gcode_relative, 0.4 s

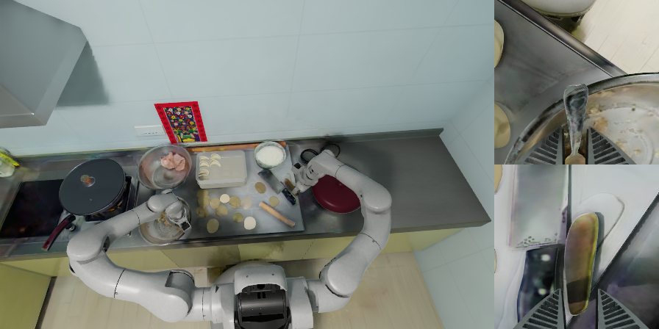R 569 -263 56, 17 12 -98, 58 -81 0, 34. L 418 349 80, 14 10 -98, -56 83 0, 23. Camera -85 24 1330, 55 -2 -83, -6 -100 -2

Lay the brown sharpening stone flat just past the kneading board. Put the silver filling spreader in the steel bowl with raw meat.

T1 G91 G1 X1.8 Y0.9 Z-5.3 A0.2 B-0.1 C0.0 S34.3
T2 G91 G1 X1.2 Y-0.7 Z-6.4 A0.0 B0.0 C0.0 S22.5
